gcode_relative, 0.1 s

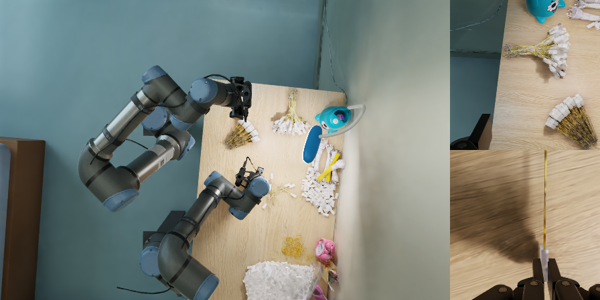R 442 27 29, 0 0 -100, 32 95 0, 6. L 377 357 433, 49 -2 -87, -1 -100 1, 87. Camera 295 218 1995, 0 -3 -100, 100 1 0

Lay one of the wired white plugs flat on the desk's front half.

T1 G91 G1 X-4.8 Y3.3 Z0.0 A0.0 B0.1 C1.6 S3.8
